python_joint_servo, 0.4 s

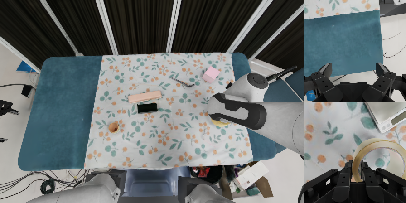R joints -12 5 5 -149 -1 154 -17, 434 -296 82, 0 0 -100, -56 -83 0, 14. L joints 17 -41 31 -149 21 111 81, 219 535 305, 0 0 -100, -100 3 0, 85. Camera 158 33 836, 36 2 -93, 10 -100 2
right.servo_j([-0.201, 0.081, 0.092, -2.609, -0.014, 2.685, -0.291])
right.gripper.move(0.014)
left.servo_j([0.302, -0.709, 0.542, -2.595, 0.369, 1.942, 1.412])
left.gripper.move(0.085)

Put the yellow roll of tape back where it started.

right.servo_j([-0.152, 0.086, 0.124, -2.740, -0.029, 2.827, -0.189])
right.gripper.move(0.000)
